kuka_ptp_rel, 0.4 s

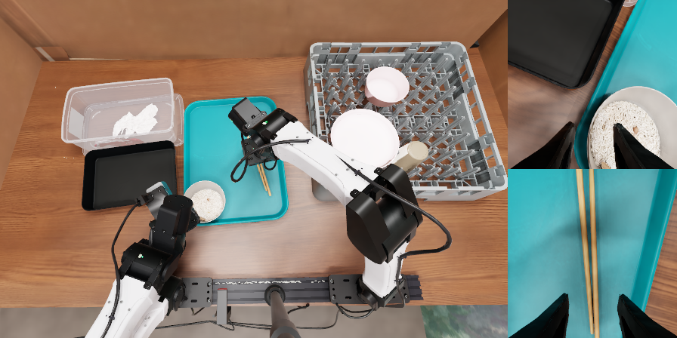R joints 40 118 94 -56 6 27, 357 17 88, 22 5 -97, 21 -98 -1, 35. L joints -19 42 19 -33 -20 -46, 213 235 88, 61 14 -78, 46 -86 21, 31. Camera 69 36 792, 33 0 -95, -2 -100 -1

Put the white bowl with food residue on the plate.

R: PTP_REL {A1 0.54, A2 1.53, A3 -7.40, A4 9.02, A5 -0.11, A6 -0.99}
R: GRIP(36.2)
L: PTP_REL {A1 -1.69, A2 6.56, A3 -6.15, A4 12.41, A5 -0.97, A6 -1.22}
L: GRIP(30.4)
